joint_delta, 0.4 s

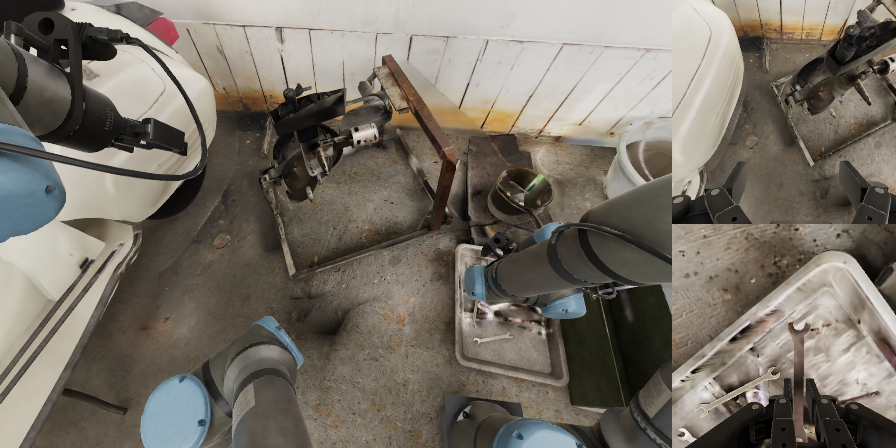R joints -90 -123 -138 -9 92 -47, 404 -400 63, 5 5 -100, 73 -68 0, 17. L joints -46 -53 -110 -85 72 41, 372 340 617, 49 2 -87, 0 -100 -2, 88. Camera 73 0 939, 49 10 -87, 11 -99 -5

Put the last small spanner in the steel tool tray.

R466492508500505496483
